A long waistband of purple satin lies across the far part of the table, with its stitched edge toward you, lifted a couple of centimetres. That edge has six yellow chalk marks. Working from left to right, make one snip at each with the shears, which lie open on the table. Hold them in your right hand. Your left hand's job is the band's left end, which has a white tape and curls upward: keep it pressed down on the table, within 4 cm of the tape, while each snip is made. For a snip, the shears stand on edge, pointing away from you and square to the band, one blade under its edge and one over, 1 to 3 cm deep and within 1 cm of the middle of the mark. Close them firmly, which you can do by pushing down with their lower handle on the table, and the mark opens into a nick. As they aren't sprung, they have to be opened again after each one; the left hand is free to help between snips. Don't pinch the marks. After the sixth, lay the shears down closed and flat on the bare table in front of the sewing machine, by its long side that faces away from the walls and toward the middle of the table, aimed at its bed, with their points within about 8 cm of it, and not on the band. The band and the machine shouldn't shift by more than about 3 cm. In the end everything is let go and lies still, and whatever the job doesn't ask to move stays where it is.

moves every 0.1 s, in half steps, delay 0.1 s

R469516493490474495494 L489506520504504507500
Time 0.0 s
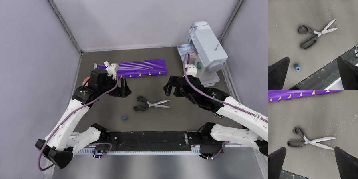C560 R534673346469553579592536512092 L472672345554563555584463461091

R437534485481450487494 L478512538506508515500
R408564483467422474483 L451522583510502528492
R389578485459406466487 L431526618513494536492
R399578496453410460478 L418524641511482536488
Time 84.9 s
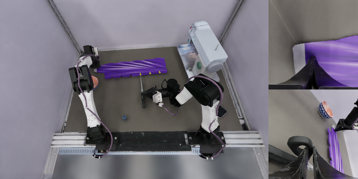C560 R493706354401505489489426566011 L406731433497583556600500505000

L497512497
L499510496
L499510496
L499510496
L499510496
L499510496
R501490504500492506491 L499510496
R502478508500482513491 L499510496
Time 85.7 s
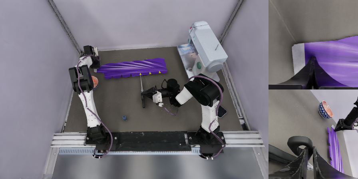C560 R493707354401505490489426566011 L406731433497583556600500505000

R502496529498486507491 L499510496
R501514537496492499491 L499510496
R497506526498498499491 L499510496
R496498514498502501491 L499510496
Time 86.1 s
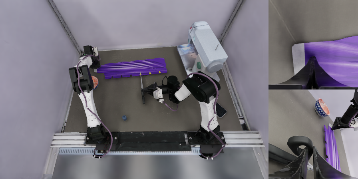C560 R493707362401503489491425565011 L406731433497583556600500505000

R498492501521502506491 L499510496
R498486499541502511491 L499510496
R499506488531500506491 L499510496
R501526477513498500491 L499510496
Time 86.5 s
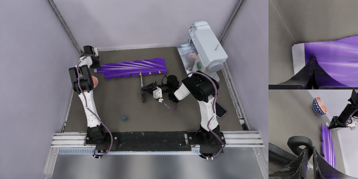C560 R493707364400502491492421560011 L406731433497583556600500505000

R519594451471498479491 L499510496
R533660428436498460491 L499510496
R554708392404498443491 L499510496
R573752360375500428491 L501510496
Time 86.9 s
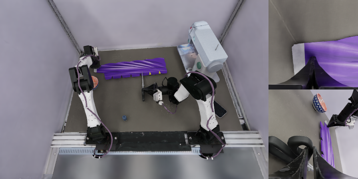C560 R494712363400504492492419558011 L406731433497583556600500505000

R571732367380502431491 L499510496
R570728369382502432491 L499510496
R542652410420500455491 L499510496
R516586449457498475491 L501510496
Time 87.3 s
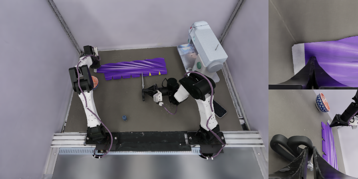C560 R494713363400505492491419558011 L406731433497583556600500505000

R505536467485496492491 L501510496
R494492485510494505491 L501510496
R494494485508494506491 L499510496
R495498483505494503491 L499510496
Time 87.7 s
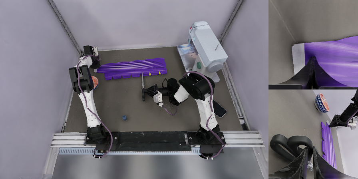C560 R494713362400504492492417556011 L406731433497583556600500505000

R495498483 L501510496
R495498483 L501510496
R495500483 L501510496
R495500483 L501510496
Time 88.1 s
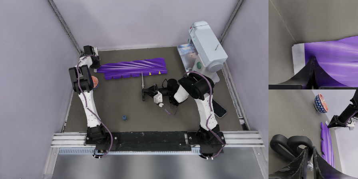C560 R494713362400504492493416554011 L406731433497583556600500505000

R495500485 L501510496
R496500487 L500510494
R499500490 L501510496
R502500493 L501510496
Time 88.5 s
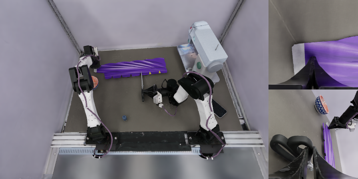C560 R493713361400504491492416554011 L406731433497583556600500505000

R503500495 L501510496
R503500495 L501510496
R503500495 L501510496
R503498495 L501510496
R501500498 L501510496
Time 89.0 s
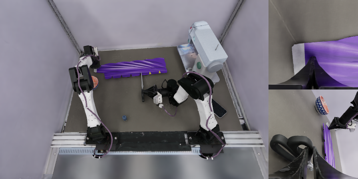C560 R493713361400504491492416554011 L406731433497583556600500505000

L499510496
L501510496
L501510496
L501510496
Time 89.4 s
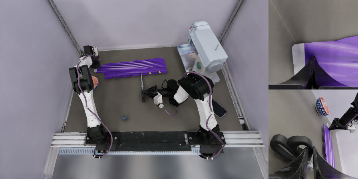C560 R493713360401504490492416554011 L406731433497583556600500505000

L501510496
L501510496
R499490498488500501491 L501490496500500500500
R500482492477498500491 L503472495504500499500
R501478475478498502491 L507430494511500501500
R502478456482498501491 L508390493518502503500
R502476441490498503491 L538344489531498491500
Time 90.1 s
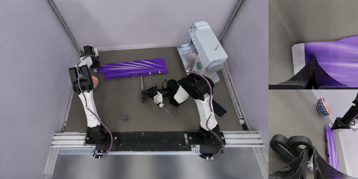C560 R494713359401503489491420560011 L406731433497583556600500505000

R498474438 L564300490542492479500
R509476452489496499491 L606296479548488459500
R523476466480492495491 L648306478552488441500
R547468476468488491491 L674340461546490424500
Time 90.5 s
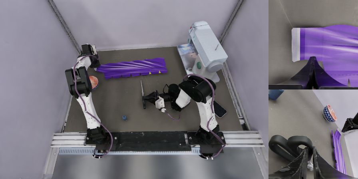C560 R495712348401503485488423563011 L413717426500578563599490512000

R565462473457482488491 L680370447539490412500
R578452481457486490491 L673382435531492406500
R579448485460488491491 L665378429525492401500
R562448498478496496491 L659370424521496400500
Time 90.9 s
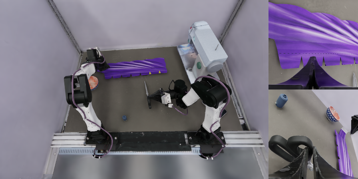C560 R504704347402504481483432572011 L438708414521568570587454518000

R548448513492504500491 L657366418518500399500
R526458526508510506491 L654376407511508401500
R512466534519516507491 L652384399502512401500
R503478524516512506491 L642406396497520418500
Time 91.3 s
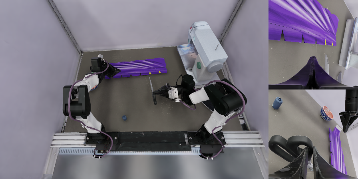C560 R511696350401502483486432572011 L459700399545554571558422524000

R500484521512510505491 L635424392495526433500
R501486516509510504491 L629444391497534455500
R500490515507508502491 L624460391500540471500
R502492514505508503491 L623470393507546488500
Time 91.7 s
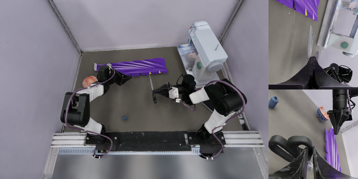C560 R511694351401501484488429570011 L479699382565546560536411529000

R501494512504508501491 L622478396512550499500
R501494512504506501491 L617490393514554506500
R500496506 L610504393515556510500
R501496504 L583520407510546514500
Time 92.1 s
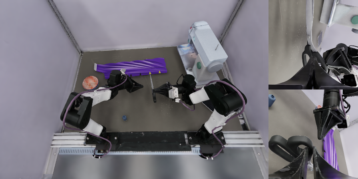C560 R511694352401501487490428569011 L498701365578547541542412522000

L559534424504536513500
L529520456505520511500
L511502482508510506500
L503486495511506501500
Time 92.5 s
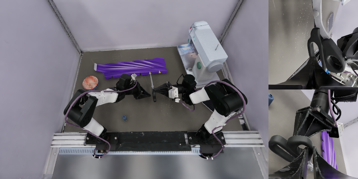C560 R511693353401501488491428568011 L507707353581553527550415515000

L502482499510506499500
L501480498510506499500
L501480498510506499500
L502480499508504498500
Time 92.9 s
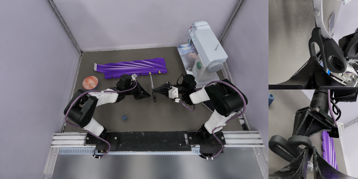C560 R511694353401501488491428569011 L507708353580553526551415514000

L504478499508504498500
L504478501507502496500
L504480501505502496500
L504486501
